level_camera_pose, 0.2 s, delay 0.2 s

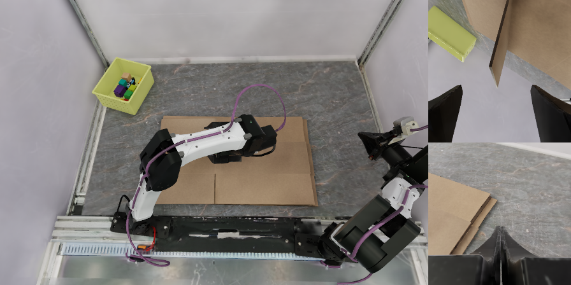R 427 780 435, -43 9 90, 90 3 42, 0. L -50 825 445, -42 74 52, -2 56 -83, 78. Camera 977, -4 88 47, 100 4 0
R607695359457509590590503542000 L487706361458574552498556417078

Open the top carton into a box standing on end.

R607691359457507590590501543000 L487706361458574552498556417079
